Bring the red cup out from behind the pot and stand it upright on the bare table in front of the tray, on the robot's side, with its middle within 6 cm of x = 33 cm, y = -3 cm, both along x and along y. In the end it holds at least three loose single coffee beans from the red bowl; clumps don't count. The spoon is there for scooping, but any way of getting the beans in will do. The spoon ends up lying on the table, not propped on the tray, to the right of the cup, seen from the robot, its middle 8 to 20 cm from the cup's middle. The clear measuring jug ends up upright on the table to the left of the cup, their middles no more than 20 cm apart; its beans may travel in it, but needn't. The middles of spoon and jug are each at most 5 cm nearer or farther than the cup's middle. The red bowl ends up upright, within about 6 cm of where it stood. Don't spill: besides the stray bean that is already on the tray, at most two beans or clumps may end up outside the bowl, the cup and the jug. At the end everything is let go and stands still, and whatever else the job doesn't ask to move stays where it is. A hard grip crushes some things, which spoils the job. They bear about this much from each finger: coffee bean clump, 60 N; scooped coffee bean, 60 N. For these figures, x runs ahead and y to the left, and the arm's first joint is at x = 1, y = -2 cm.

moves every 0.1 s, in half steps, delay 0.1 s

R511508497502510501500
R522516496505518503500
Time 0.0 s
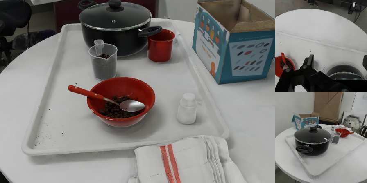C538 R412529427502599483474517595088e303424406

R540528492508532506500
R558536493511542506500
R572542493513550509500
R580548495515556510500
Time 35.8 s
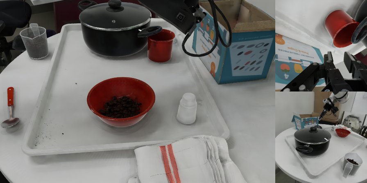C538 R528575421504581558424465555028e408499375

R498542521501502507500
R500530516
R502516508
R501504498
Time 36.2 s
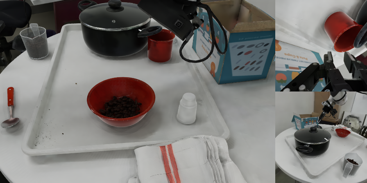C538 R528580424502581558425463555028e409501378

R498498495
R497494494
R496496498
R496496500
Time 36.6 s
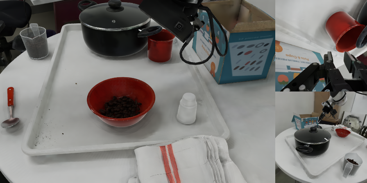C538 R528580423502581558426462556028e409502379

R495498502
R496498503
R496498503
R496498503
R496498503
R495512509
R495526518
R497544528
R502558535
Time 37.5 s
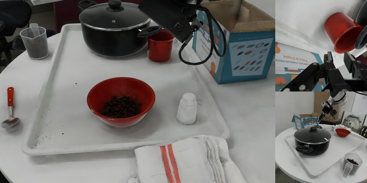C538 R527582425501581559426461554028e409503379

R508562536
R513560534498504495500
R518552526494504494500
R520544518489502494500e511510540
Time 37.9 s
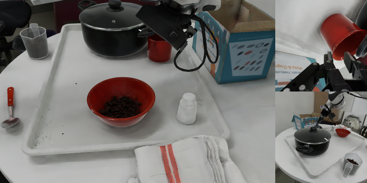C538 R525589431500580560426459553028e410505381

R522536505480500494500e513496543
R525526500472500492500
R528514494464498490500
R526502489460496490500
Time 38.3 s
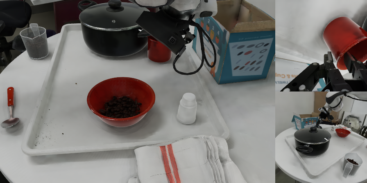C538 R526594432500583556425463555028e411506384

R525500484456496493500
R524502481454498493500
R524504481454500493500
R524506481452500493500
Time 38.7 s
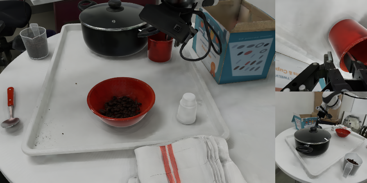C538 R527595432500591542421475556028e412503389

R523504483456500493500
R522502484461502493500
R521500486472502494500
R518498487480504494500
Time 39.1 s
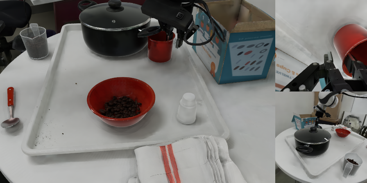C538 R528596431501597525419486557028e413501395

R516498486487506495500
R515496485488506496500
R514496487488506496472
R512496490488506496472
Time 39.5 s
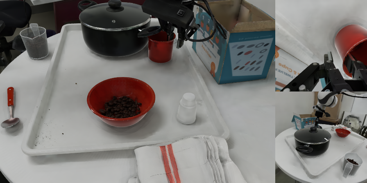C538 R529596430502597522419488558025e413501396

R512496495491504495475
R509498500495502497485
R505498503497502496495
R504500502501502498495
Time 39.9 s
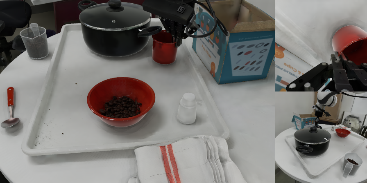C538 R530596429503598519420492559005e413500397

R502500501500500500495
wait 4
R498496495
R497492489
R494490472
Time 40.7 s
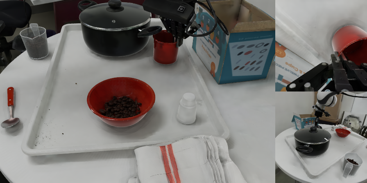C538 R531595429504598518420493560005e413500397

R490488454
R485490431
R480492414
R472496408501494503495
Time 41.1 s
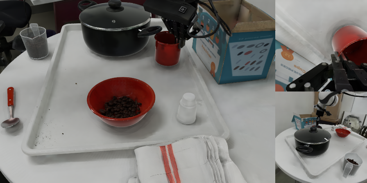C538 R532594423505598518422493562005e413499394

R470496407504494502495
R464492418504494502495
R462486427504492502495e480444440
R448468452503492499495e471416435
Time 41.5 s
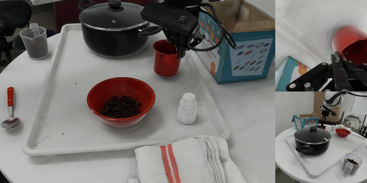C538 R529594408504598517422493562005e411496386

R436452471503492499495
R424442489504492500495
R417440499504494502495
R431454506504496502495
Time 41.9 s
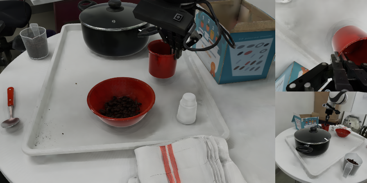C538 R525589401505599517421494561005e408488379

R447470515
R462484521506498501495
R476490524507500499495
R483492523507500499495
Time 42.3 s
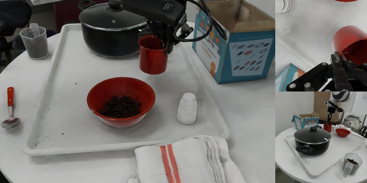C538 R518586400503599516420493560005e405479376

R488492518507500499495
R490490515505500498495
R493492510
R497494505
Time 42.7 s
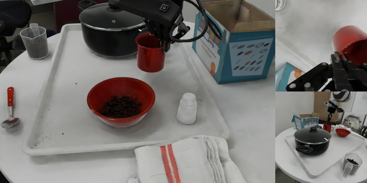C538 R517585402504598518420492560005e404478375

hold
hold
hold
hold
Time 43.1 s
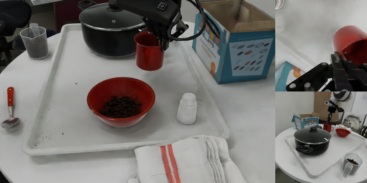C538 R517584402504598518420492559005e403477374

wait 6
R476502498
R449502498
R419500495
R395496489
R385490486
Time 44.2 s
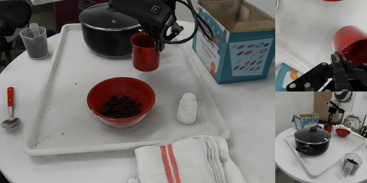C538 R511586403505598520420492560005e400473371

R379486485
R375486488
R374486490
R400486492
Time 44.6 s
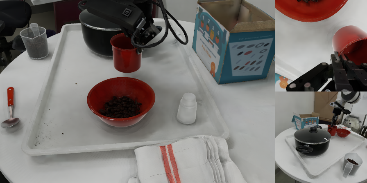C538 R498586401504598521421490560005e394465367

R403486491496498500495
R400486492494498499495
R393486493494498499495e441426505
R413486492494496499495e451436510
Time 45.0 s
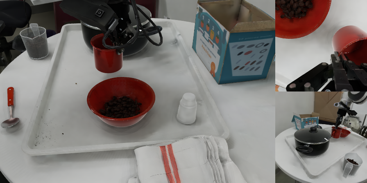C538 R484586401504598521421490561005e387457364

R411484493494496499495
R407482496495498497495
R399482498
R417482499
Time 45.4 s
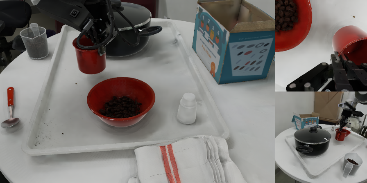C538 R472586400504598520421491560005e381450364

R413480501
R411480505
R402480509
R421482508
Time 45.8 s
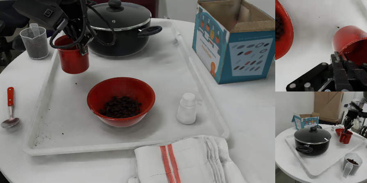C538 R460586401504598521421490560005e375445365

R418482506
R416482510
R406482511
R426482508
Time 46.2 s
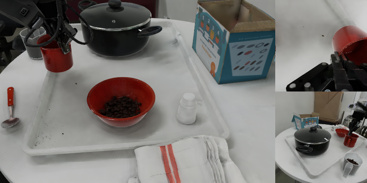C538 R448586403504598521421490561005e369440367

R422486506495496497495
R419490507495496497495
R419492507495496497495
R422504506495496497495
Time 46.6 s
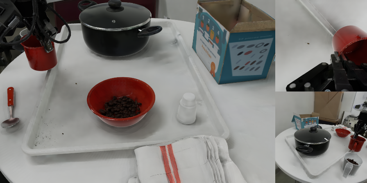C538 R437586404503598521422489561005e365436368

R430512504495494497495
R447516501495494497495
R464522499494494494495
R481524497494494494495
